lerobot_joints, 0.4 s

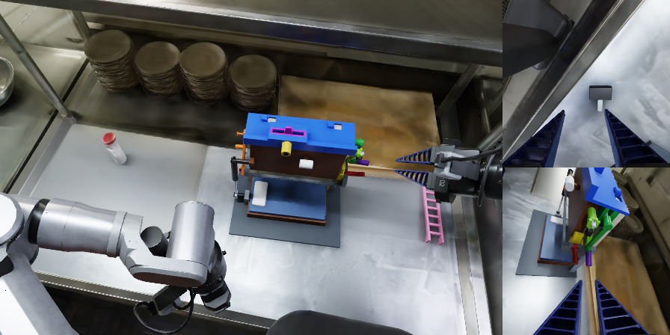R joints -77 -75 59 -69 38 -63 -10, 524 -181 222, 27 81 -53, 89 0 45, 19. L joints -89 77 -84 -137 -90 -69 58, 237 161 42, -6 -3 -100, 77 64 -7, 55. Camera 95 54 851, 50 10 -86, 19 -98 0
{"right_j1.pos": -76.9, "right_j2.pos": -74.7, "right_j3.pos": 58.8, "right_j4.pos": -69.1, "right_j5.pos": 38.0, "right_j6.pos": -63.2, "right_j7.pos": -10.1, "right_grip.pos": 19, "left_j1.pos": -89.0, "left_j2.pos": 76.9, "left_j3.pos": -84.3, "left_j4.pos": -137.2, "left_j5.pos": -90.2, "left_j6.pos": -68.7, "left_j7.pos": 58.4, "left_grip.pos": 53}

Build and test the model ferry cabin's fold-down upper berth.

{"right_j1.pos": -76.9, "right_j2.pos": -74.7, "right_j3.pos": 58.8, "right_j4.pos": -69.1, "right_j5.pos": 38.0, "right_j6.pos": -63.2, "right_j7.pos": -10.1, "right_grip.pos": 18, "left_j1.pos": -89.4, "left_j2.pos": 78.5, "left_j3.pos": -84.4, "left_j4.pos": -138.3, "left_j5.pos": -92.6, "left_j6.pos": -72.5, "left_j7.pos": 57.0, "left_grip.pos": 55}
